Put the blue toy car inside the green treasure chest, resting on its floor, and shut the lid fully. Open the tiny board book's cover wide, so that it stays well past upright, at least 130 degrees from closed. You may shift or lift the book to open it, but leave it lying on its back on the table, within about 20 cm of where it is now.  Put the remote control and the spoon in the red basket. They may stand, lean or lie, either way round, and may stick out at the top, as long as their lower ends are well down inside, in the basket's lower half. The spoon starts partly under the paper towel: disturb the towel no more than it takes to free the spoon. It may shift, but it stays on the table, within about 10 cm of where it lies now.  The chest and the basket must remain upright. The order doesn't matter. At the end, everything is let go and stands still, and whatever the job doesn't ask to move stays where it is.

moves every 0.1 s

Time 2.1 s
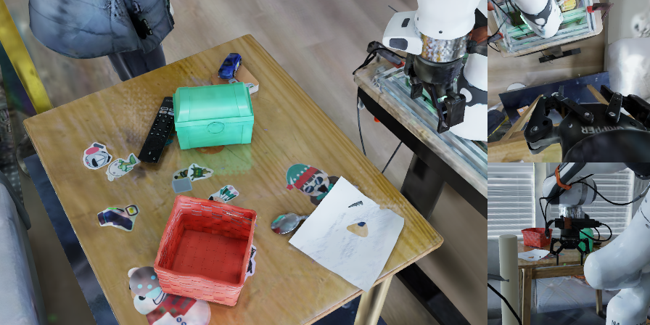C552 R584689427516599504533498406087e662590497

R479493499500501503500
R457487498500503505500
R437480498499504507500
R425476499500505508500
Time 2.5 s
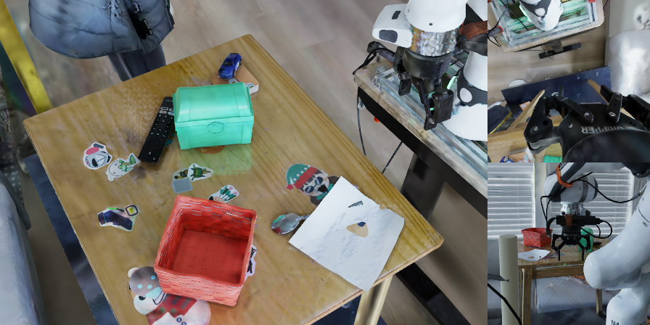C552 R575685426511599502531499405087e660589495

R420474499500505507500
R420474498500505507500
R420473497500504507500
R420473497500504507500
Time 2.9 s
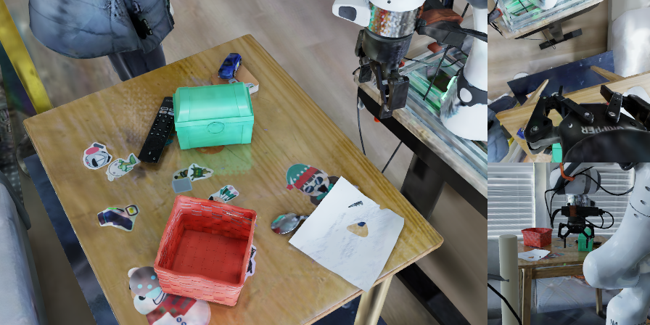C552 R554678426503600500524499403087e651586489

R421472497501503507500
R420471498501503508500
R420472498500503508500
R419473498500504508500
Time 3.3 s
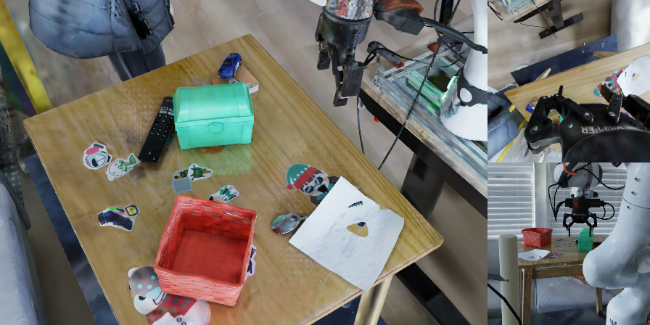C552 R533670425495600499520500402087e640584484

R418476498500504508500
R417478498500504508500
R416482498500504508500
R415485498500505508500
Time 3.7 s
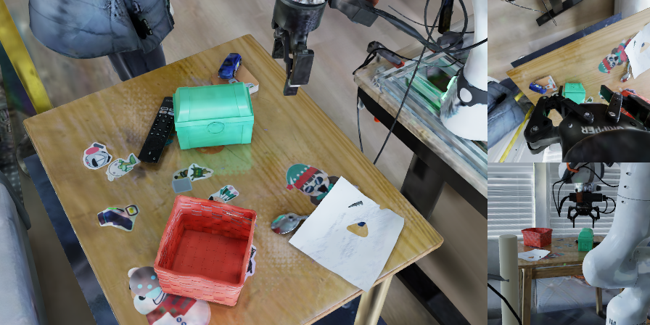C552 R512664425487599498516500401087e628584479

R414491497499505508500
R414495497499505508500
R436497498500504506500
R458498499501503504500
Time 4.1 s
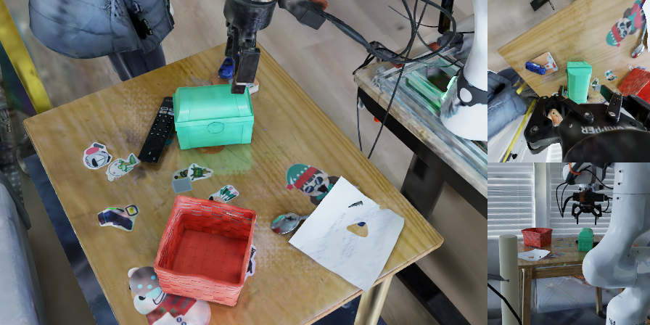C552 R492663424482598496512499401087e615587474

R477496500501502503500
R487494501
R491493502
R492493503
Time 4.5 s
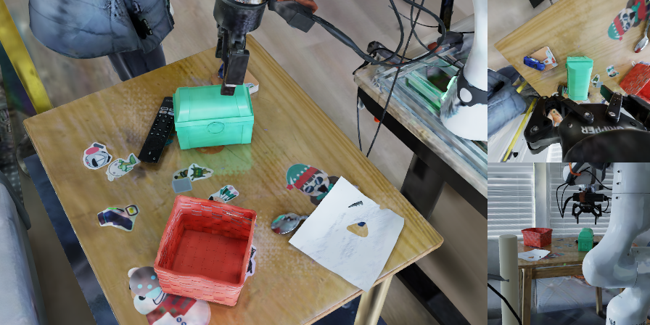C552 R489663424480598497511499401087e612588473

R493496502
R495498502
R497501501
R498502501
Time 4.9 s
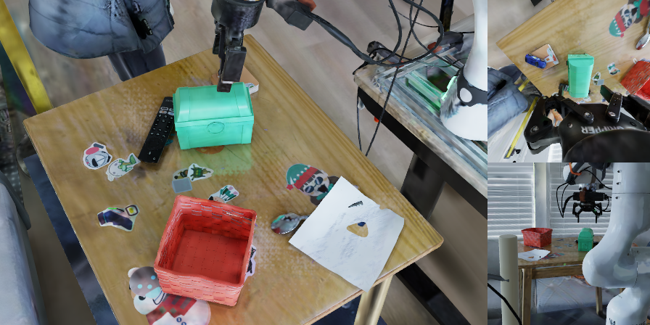C552 R488662424479598498511500401087e612588473

hold
hold
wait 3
R498512498
R495523496500499499500
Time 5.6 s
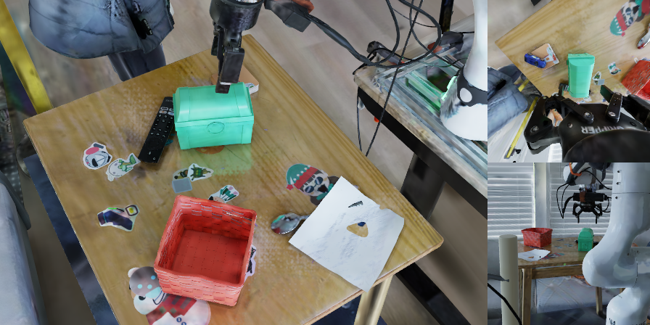C552 R487663424479598497510500401087e611588473

R495526496
R496529496
R497526497
R499523498
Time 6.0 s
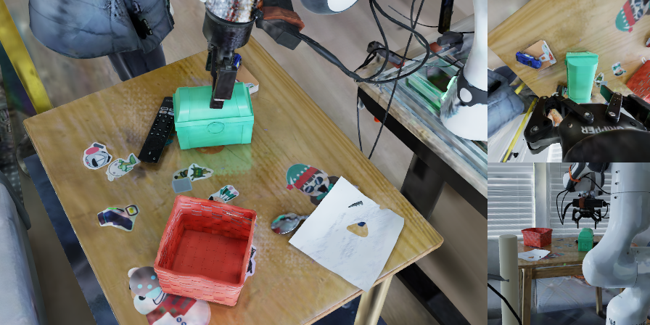C552 R484671423480598498511500401087e607590471

R500519498
R501515499
R502511500
R503510500
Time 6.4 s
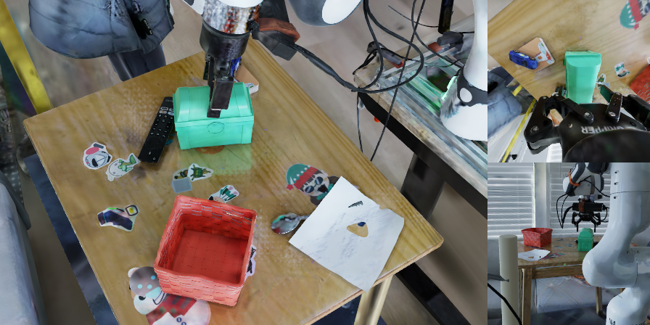C552 R483675422480598497511500401087e605591471

R503510501
R503511501
R503512501
R504510501
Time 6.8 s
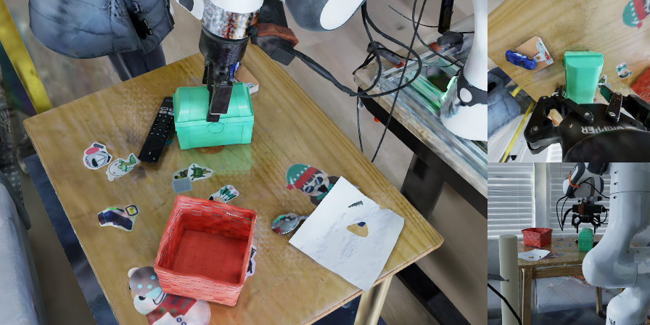C552 R483677422480598497511500401087e605591470

R504507502
R504504502
R504502502
R505502502
R505502502
